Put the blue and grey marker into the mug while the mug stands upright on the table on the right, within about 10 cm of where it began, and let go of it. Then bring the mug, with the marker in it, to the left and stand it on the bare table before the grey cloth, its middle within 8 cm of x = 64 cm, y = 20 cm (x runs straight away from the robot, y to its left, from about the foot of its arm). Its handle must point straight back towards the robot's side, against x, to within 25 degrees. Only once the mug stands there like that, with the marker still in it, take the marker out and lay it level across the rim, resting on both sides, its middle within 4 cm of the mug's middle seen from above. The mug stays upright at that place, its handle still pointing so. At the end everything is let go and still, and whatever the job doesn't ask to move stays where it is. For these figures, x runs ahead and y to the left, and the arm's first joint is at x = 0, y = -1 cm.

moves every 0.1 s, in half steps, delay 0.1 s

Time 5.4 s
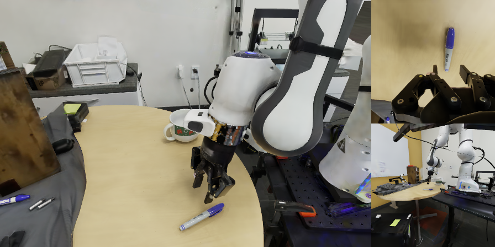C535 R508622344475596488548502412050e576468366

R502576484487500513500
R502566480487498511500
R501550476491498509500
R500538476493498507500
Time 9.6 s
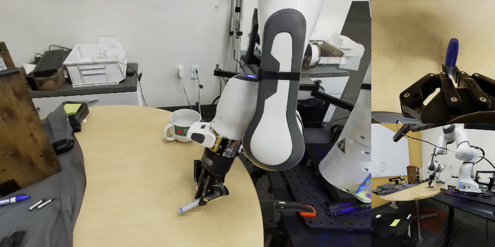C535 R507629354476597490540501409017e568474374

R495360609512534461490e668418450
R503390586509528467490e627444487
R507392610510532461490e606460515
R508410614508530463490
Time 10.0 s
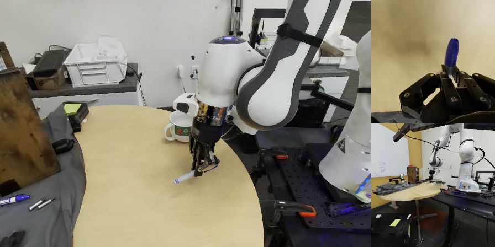C535 R505614366488599497529501404017e585463365

R503430604507526467490
R500448595505522469490
R499472564503514476490
R497484571503514476490
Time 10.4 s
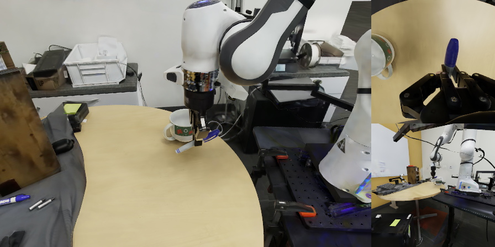C535 R506603380501600501516501401017e593461368

R496490579503514474490
R494492595503516470490
R490498579503512476490
R486506582501512476490
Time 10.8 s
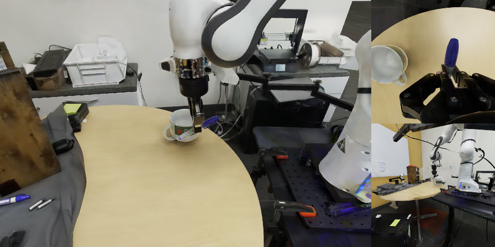C535 R506600391511599501508501400017e591462370

R487512586501512474490
R488514596501514470490
R488514580501510476490
R486516582500510476490
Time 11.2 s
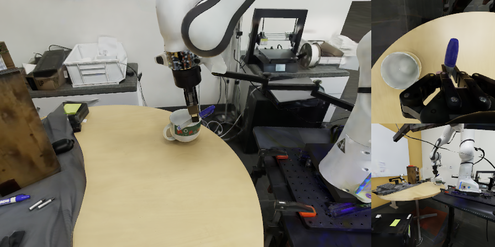C535 R505599402520598501500501400017e585464372

R489518586497510474490
R489516592497510472490
R488516578496508476490
R487518568496506478490
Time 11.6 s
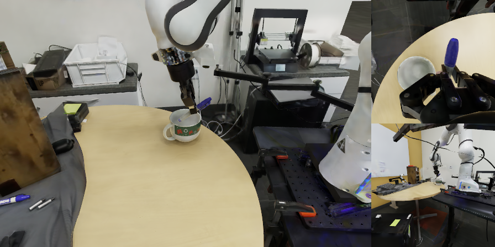C535 R504599414529596500492503400017e577467374

R488518558494502481490
R489516549492502483490
R490516543492500483490
R492516537490500485490e445538510
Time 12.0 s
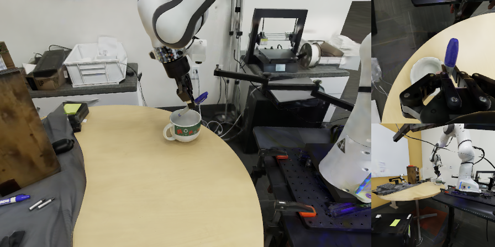C535 R504600422535594500488504401017e571471376

R493516529491500487490
R492516523489500489490
R492514517489498491490
R492514515489498491490
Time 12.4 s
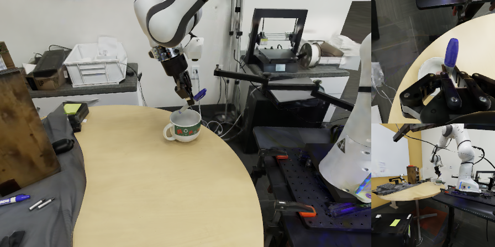C535 R503600426538592499486505401017e567474377

R493514515489498491490
R495514509489498491490
R494516505489496493490
R496516500489496495490
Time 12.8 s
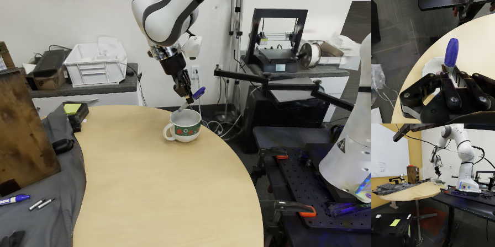C535 R503600429540592499485505401017e565475378

R496516498489496495490
R498514496489496495490
R498514496489496495490
R498514498490496497490
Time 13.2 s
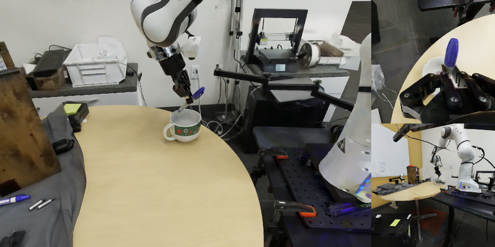C535 R503600428541591497485504401017e564476378

R498510500494496497490
R500506502
hold
hold
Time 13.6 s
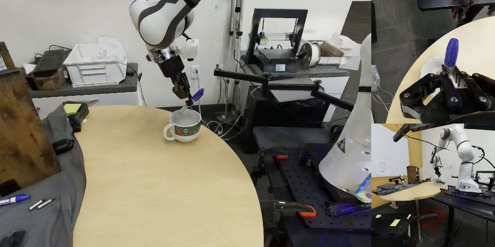C535 R502602429543590495487501401017e562478379

R500496498
R502496498
R502496498
R502498496
R502498496
R502498496
R502498498
R501522506
R499546514
R498572516
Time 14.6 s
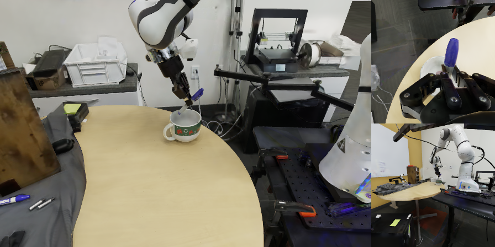C535 R502603429543590495487501401017e561479379

R496590521
R490580519
R488574515
R485564512
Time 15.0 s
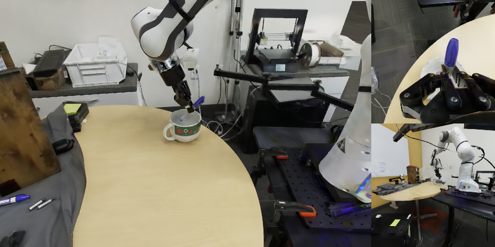C535 R504612430544589494486501401017e557482380

R483558510
R483552510
R483542512
R483538512
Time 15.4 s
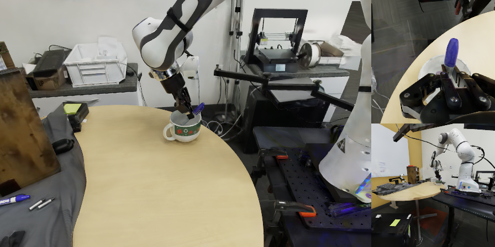C535 R504618430544589495486501401017e555485381

R483536512
R485536510
R485538510
R485538510
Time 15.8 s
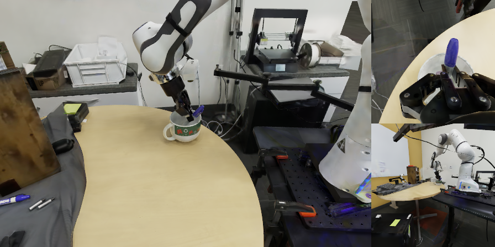C535 R504620430544589495486501401017e554487381

R485536510
R485530510
R485524510
R485520510
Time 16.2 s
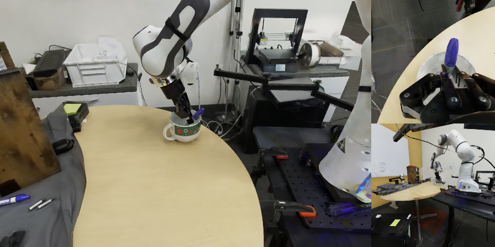C535 R504623430544589495486501401017e553488381

R485518510
R489516507
R494512505
R496506502
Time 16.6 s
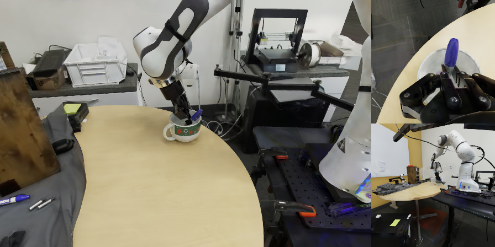C535 R502625431542590495487501401017e552489382

hold
hold
hold
hold
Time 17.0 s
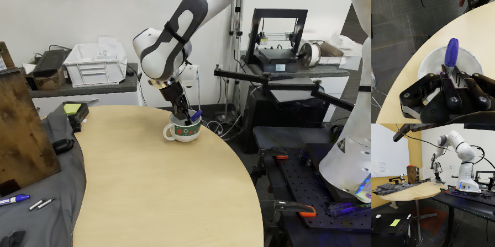C535 R502625431542591496487501401017e552489382

hold
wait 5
R504498498500500500518
R504498498500500500518
R504498498500500500518
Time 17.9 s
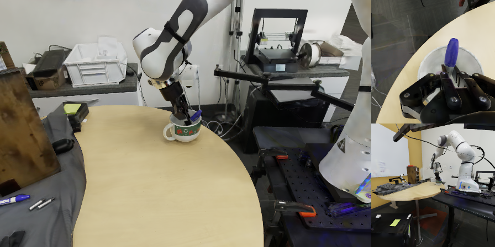C535 R502625431542591496487501401025e552489382

R504498498500500500510
hold
hold
hold
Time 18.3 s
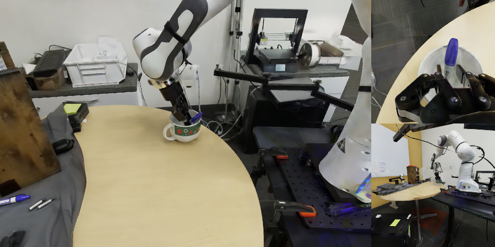C535 R502625431542590495487501401035e552489382

hold
hold
hold
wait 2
R492472501501500508500
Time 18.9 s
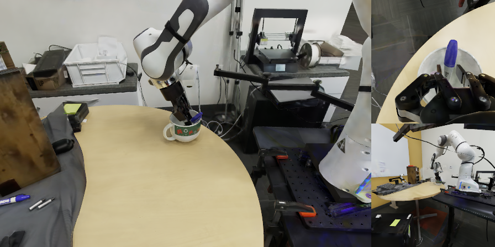C535 R502625431542591495487501401035e553488382

R484448502502500518500
R483430496503500532500
R486422485505500544500
R491440455505500548500
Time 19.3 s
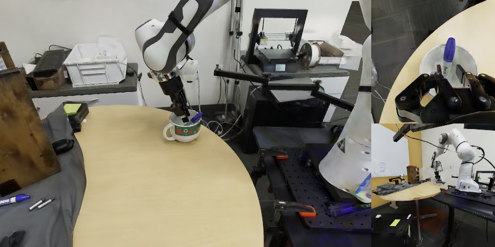C535 R498618432531595497487501401035e558482381

R494462426505500548500
R501482428504500534500
R501512432503500528500
R497532448502502524500
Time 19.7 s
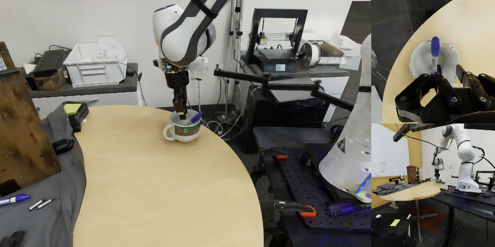C535 R496613422511599499488501401035e568473378

R494542464502502520500
R496544480501502514500
R493540493501500510500
R492536503501500506500
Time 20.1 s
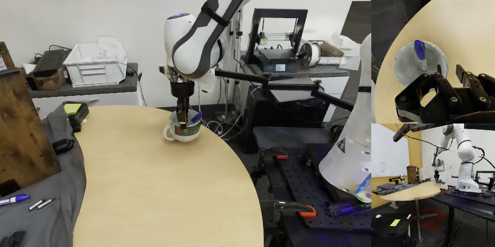C535 R497619417503600500486500401035e569472376

R489536509
R489534511
R487534511500500504500
R487534509
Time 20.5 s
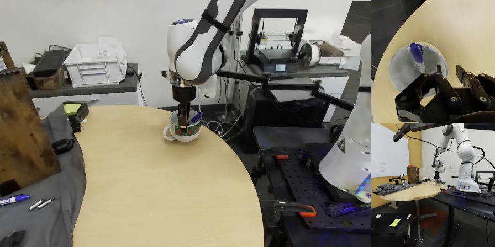C535 R497622417501600500486500401035e568473377

R487534509
R489530509
R489524509
R487518509
